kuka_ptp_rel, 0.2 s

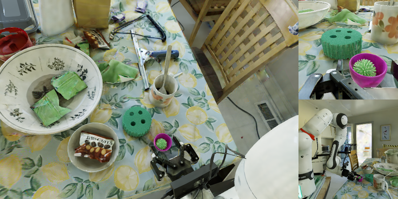R joints 31 42 19 -145 -114 90 0, 410 175 29, 91 -33 -27, -34 -94 0, 74. Camera 379 432 720, 22 -43 -88, -69 -70 17

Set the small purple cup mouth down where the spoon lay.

PTP_REL {A1 -0.15, A2 0.11, A3 0.18, A4 0.00, A5 -0.01, A6 -0.25, A7 -0.09}
GRIP(34.3)
